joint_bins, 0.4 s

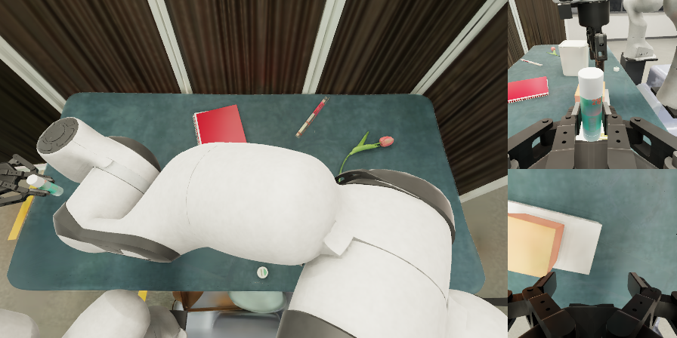R joints 28 23 33 -108 -14 122 15, 314 267 178, -6 -6 -100, 13 -99 5, 85. L joints 59 30 -2 -101 -31 67 110, 342 517 222, -5 -94 -33, -100 5 0, 23. Camera 137 -22 863, 39 2 -92, 4 -100 0

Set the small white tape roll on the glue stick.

113 110 133 98 140 136 88 254 128 128 128 128 128 128 128 1
